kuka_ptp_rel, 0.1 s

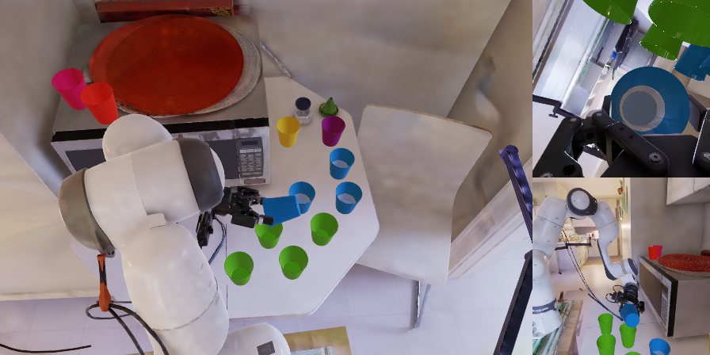R joints 16 27 -4 -130 -59 92 132, 401 -154 165, -26 -95 -20, 88 -14 -46, 77. Camera -96 -73 1093, 54 -7 -84, -13 -99 0

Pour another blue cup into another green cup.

PTP_REL {A1 -1.69, A2 -2.89, A3 -0.44, A4 -1.24, A5 1.69, A6 3.52, A7 -0.92}
GRIP(37.7)
